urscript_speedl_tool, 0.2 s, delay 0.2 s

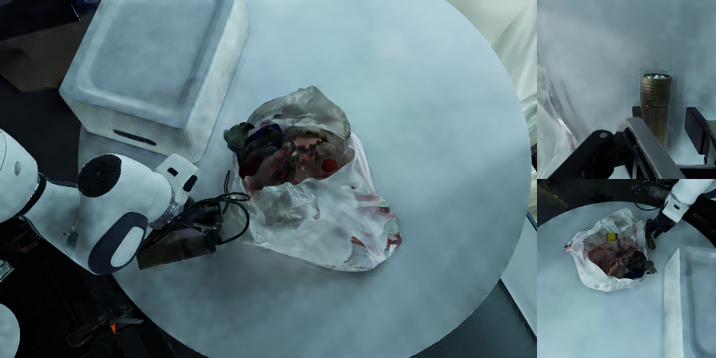R -126 984 186, 34 94 -3, -93 33 -16, 42. Camera 1014, 0 96 28, 100 0 0

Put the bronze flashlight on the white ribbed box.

speedl(in_tool([0.001, 0.001, -0.004, 0.01, 0.01, -0.02]), a=5)
rq_move(255)
